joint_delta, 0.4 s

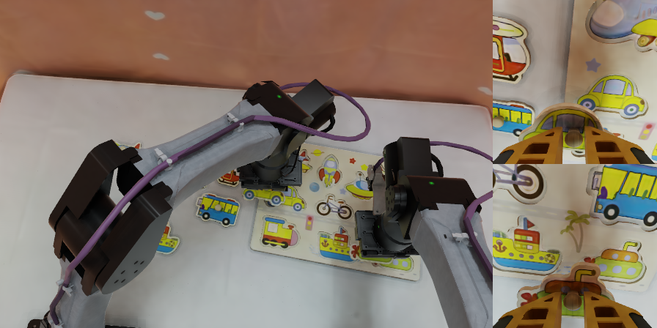R joints 1 76 44 -58 0 -2, 194 -226 70, 0 0 -100, 6 -100 0, 11. L joints -43 120 94 -65 0 -45, 286 -40 64, -2 1 -100, 3 -100 -1, 10. Camera 24 -26 813, 37 3 -93, 8 -100 0

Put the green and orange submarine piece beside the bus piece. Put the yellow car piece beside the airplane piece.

R708520541477499743489 L591385359529494602490
